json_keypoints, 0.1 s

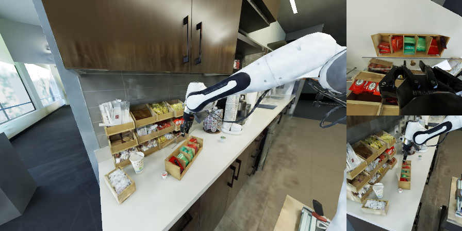R 635 107 206, 19 7 -98, -35 94 0, 51. Camera 150 506 545, 80 -51 -31, -55 -84 -4
{"arm": {"points": [612.2, 98.5, 323.1, 647.9, 74.2, 205.7, 622.8, 140.3, 205.7]}}

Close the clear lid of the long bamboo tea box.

{"arm": {"points": [609.3, 97.9, 325.7, 645.2, 74.1, 208.4, 620.3, 139.4, 208.3]}}
